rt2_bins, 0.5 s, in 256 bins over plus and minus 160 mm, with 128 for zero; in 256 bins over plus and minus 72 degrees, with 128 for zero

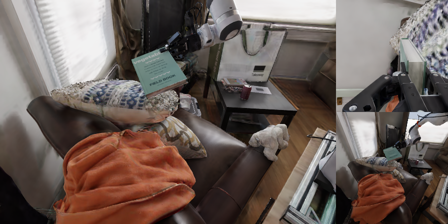R 729 116 530, 45 85 -27, 4 -33 -94, 24. Camera 138 659 798, 57 -57 -59, -68 -73 4

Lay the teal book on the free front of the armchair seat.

0 120 84 123 128 131 123 254
